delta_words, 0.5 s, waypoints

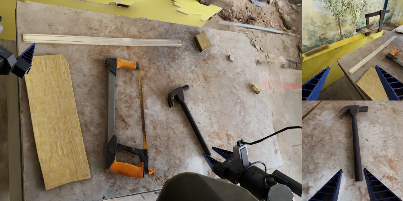R 677 821 189, -36 68 63, 87 0 49, 49. L -9 657 379, 43 27 86, 90 1 -44, 103. Camera 861, 44 83 34, 88 -47 0

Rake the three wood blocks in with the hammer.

R right 11 down 19 away 6 ccw 1 open 1
